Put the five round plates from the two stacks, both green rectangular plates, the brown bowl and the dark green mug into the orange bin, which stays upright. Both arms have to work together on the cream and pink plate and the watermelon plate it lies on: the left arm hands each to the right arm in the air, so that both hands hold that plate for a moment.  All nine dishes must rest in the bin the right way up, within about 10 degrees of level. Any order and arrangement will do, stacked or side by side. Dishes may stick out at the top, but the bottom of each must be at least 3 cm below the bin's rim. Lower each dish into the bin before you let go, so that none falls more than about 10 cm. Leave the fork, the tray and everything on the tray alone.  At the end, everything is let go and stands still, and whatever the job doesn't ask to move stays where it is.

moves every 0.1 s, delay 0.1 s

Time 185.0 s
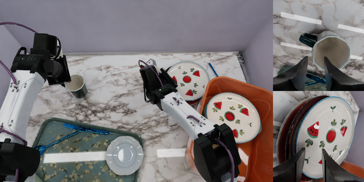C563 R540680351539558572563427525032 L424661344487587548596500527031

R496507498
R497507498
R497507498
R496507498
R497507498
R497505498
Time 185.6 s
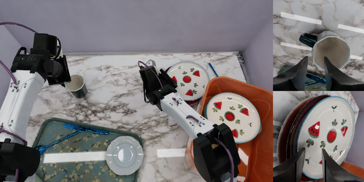C563 R540682350539558571563426525032 L424661344487587548596500527031

R498502499
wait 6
R499498497497500502500
R498495494495499505500
R497491494494499507500
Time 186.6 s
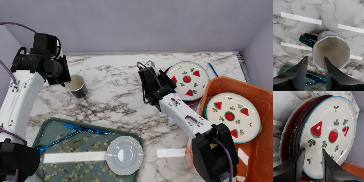C563 R540682350540558571562426526032 L424661344487587548596500527031

R495486495495499509500
R494483497496500511500
R494482498497500511500
R494483499497500512500
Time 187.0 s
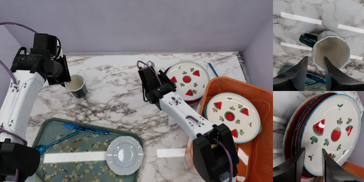C563 R538681349537563568565430530032 L424661344487587548596500527031

R495484499498500512500
R494485499498500512500
R494485499498500513500
R493483499498500513500
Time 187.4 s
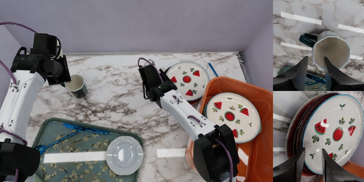C563 R537681348533567566569434532032 L424661344487587548596500527031

R492482499499500513500
R492484500500500512500
R494485502501500510500
R497487502501500508500
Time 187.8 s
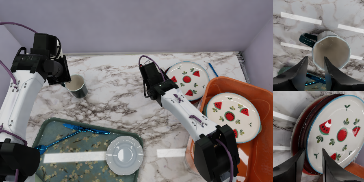C563 R536682348529570565572440533032 L424661344487587548596500527031

R498489502501500506500
R499489502501500506500
R498489502501500506500
R498489502501500506500
R498489502501500506500
R498489502501501506500
R498489502501501506500
R498489502501500506500
R498489501501500505500
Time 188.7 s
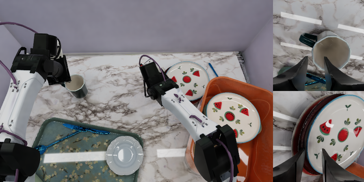C563 R536682348528571564574442533032 L424661344487587548596500527031

R499489501502500503500
R499489501
R499490501
R500492500
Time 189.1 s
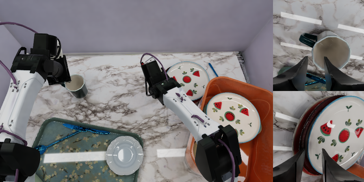C563 R535680348524572565577445533032 L424661344487587548596500527031

R502494500
R502496500
R502498500
R502500500
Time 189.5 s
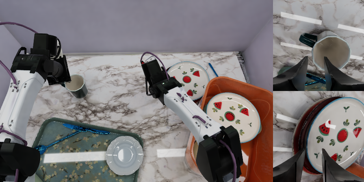C563 R535679348524572565577445532032 L424661344487587548596500527031

R502501500
R502501500
R502501500
hold
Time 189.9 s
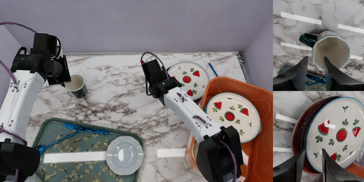C563 R535679348525571566577444532032 L424661344487587548596500527031

hold
hold
R500502500
R499502500
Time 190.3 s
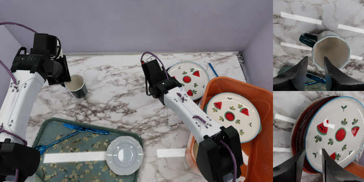C563 R535679348526571566576443532032 L424661344487587548596500527031

R500502500
R500502500
R499504501
R499506502500500501500
R499507502
R499509502
R500512501
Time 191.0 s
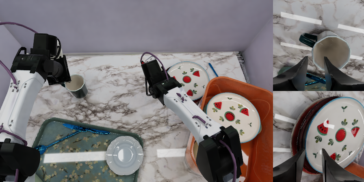C563 R535679348526571566576443531032 L424661344487587548596500527031

R501512500
R501511500
R500508501
R500504502
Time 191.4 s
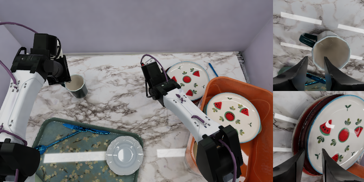C563 R536681348526571566576443532032 L424661344487587548596500527031

R500504502
R500504501
R500504501
R500504501
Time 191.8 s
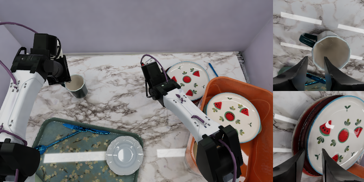C563 R535681348526571566576443531032 L424661344487587548596500527031

R500504501
R500504501
R500504501
R500503500
R499504500
R499503500
R499503500
R499503500
R499503500
R499503500
R499503500
R499503500
R500503500
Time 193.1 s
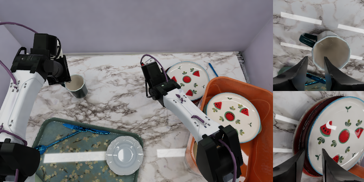C563 R535681348525571566576444532032 L424661344487587548596500527031

R500502500
R500502500
R500502500
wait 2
R501503501
R501504502
R503505502
R503505502
R504506501
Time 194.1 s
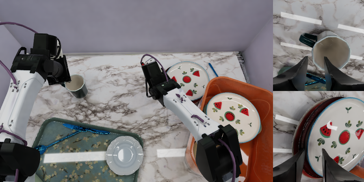C563 R535682349525571566577444531032 L424661344487587548596500527031

R504506500
R505507500500499499500
R506507500500499498500
R507507500500500497500
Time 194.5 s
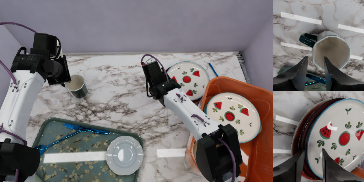C563 R536683350524570567577444531032 L424661344487587548596500527031

R508507498500500496500
R508506498500500494500
R509506498501501493500
R508505497500501493500
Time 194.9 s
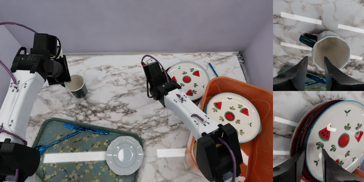C563 R536683351524569568576443531032 L424661344487587548596500527031

R509505497501501492500
R510505497501502491500
R511504497502502490500
R512504497502503490500
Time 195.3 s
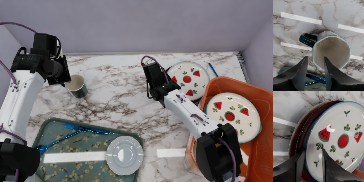C563 R537683351526568569574441530032 L424661344487587548596500527031

R511503496502503489500
R511503496501503489500
R512503496501503489500
R512503496502503489500
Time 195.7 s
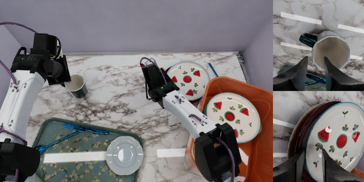C563 R537683352529565571572437529032 L424661344487587548596500527031

R512503496502503489500
R512504495501503489500
R512506494500502489500
R512506494500502491500
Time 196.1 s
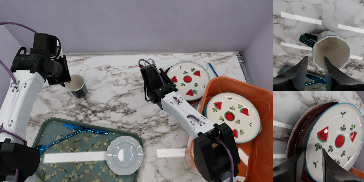C563 R537683352531562572569433528032 L424661344487587548596500527031

R512506494499503492500
R511506493499503493500
R510506492498503494500
R510507492498503494500
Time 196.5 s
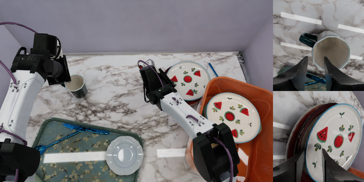C563 R537683352533560573567431527032 L424661344487587548596500527031

R510507493498502494500
R508507493497502495500
R506507493496501496500
R504507493496500498500
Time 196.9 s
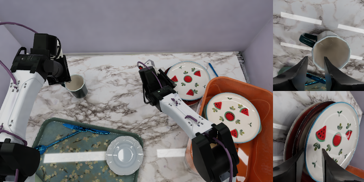C563 R538683352535558574566429524032 L424661344487587548596500527031

R504507493496500498500
R504507493496500498500
R503507494496500499500
R502507494496499499500
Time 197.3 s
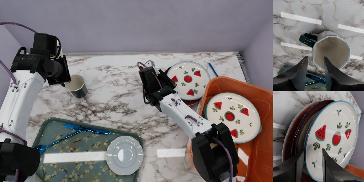C563 R539683352537557573565428524032 L424661344487587548596500527031

R501507495496499500500
R502507495496499500500
R499507496497500500494
R498507497498500500494
R496508496498500500484
R495508497499500501489
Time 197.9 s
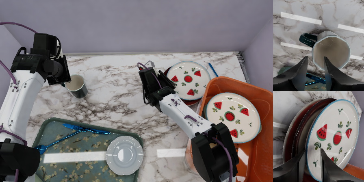C563 R539684351537558573564427525023 L424661344487587548596500527031

R495508497499500501484
R496506498500500501492
R496505499500500501488
R497503500500501501492
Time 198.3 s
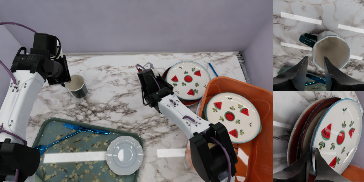C563 R538685350537558572564427526009 L424661344487587548596500527031

R498503499500501501493
R499504499499501501493
R499500498498501500493
R499496497
R495488497496501499493
R493479498496501499493
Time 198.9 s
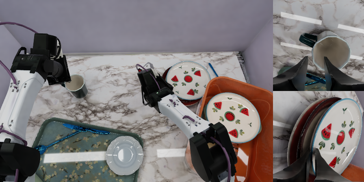C563 R538685350538559572564427526008 L424661344487587548596500527031

R488469500496501499493
R485460501
R482453504
R479448507503499501493
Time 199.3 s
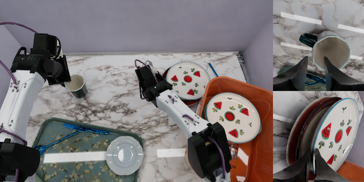C563 R537682350541564565562428531008 L424661344487587548596500527031

R477444511508498503493
R477442515512498505494
R483448513512499505494
R487453512512499505494
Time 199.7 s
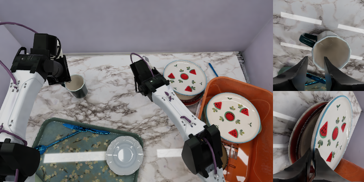C563 R532677352539565565563429533007 L424661344487587548596500527031

R491458510512500504495
R494459510512500503495
R494459510512500503495
R494459510512500503495
R494460510512500503495
R494460510512501503495
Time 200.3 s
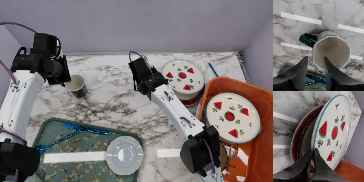C563 R531676352538565565563430533007 L424661344487587548596500527031

R496462509511501502495
R498467508510501502495
R502478504506501500495
R505487501503501498495
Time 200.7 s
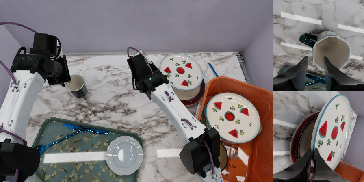C563 R528669355535561571566430527007 L424661344487587548596500527031

R506494499501501497495
R505500499
R503505498
R502507499
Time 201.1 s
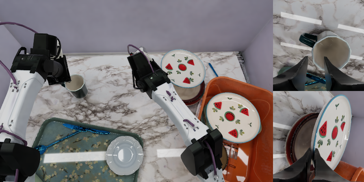C563 R529665355537558572565428525007 L424661344487587548596500527031

R501506499
R500504499
R500503500
R500502500
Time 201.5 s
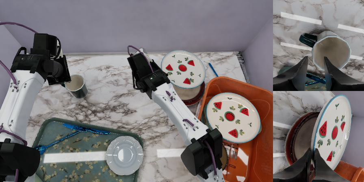C563 R530667354537559572564428526007 L424661344487587548596500527031

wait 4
R499486501501497501495
R497470502503494502495
R496447502506491504495
R495427502510488506495
R494414500513485508495
R494412497514484509495
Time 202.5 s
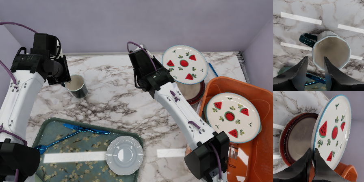C563 R530651353532555577563427527007 L424661344487587548596500527031

R496418490514482508495
R497427485513481508495
R501450478509481506495
R502464476508482506495
